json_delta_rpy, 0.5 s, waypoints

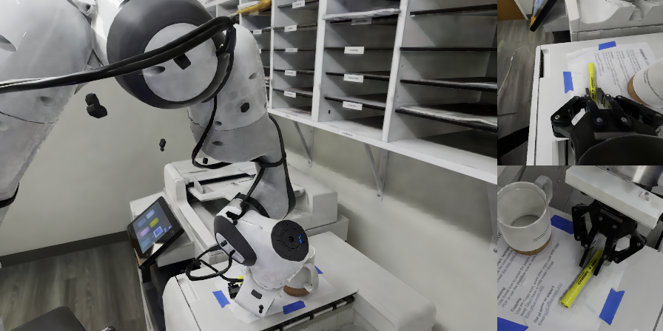R 518 -5 21, 29 53 -80, 88 -48 0, 25. Camera 11 -465 593, 70 64 -32, 67 -74 -1

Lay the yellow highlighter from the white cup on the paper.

{"arm": {"position": {"x": -2.5, "y": 1.0, "z": 0.2}, "rotation": {"roll": 0.1, "pitch": 0.1, "yaw": 0.0}, "grip": 0.46}}
